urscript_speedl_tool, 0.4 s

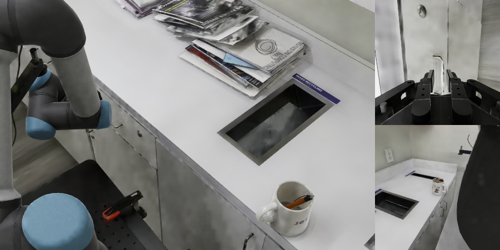R -283 1077 1013, 45 84 31, -62 54 -57, 21. Camera 1020, 0 74 67, 100 0 0

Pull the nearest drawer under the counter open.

speedl(in_tool([-0.011, 0.005, 0.003, 0.03, 0.02, 0.02]), a=5)
rq_move(192)
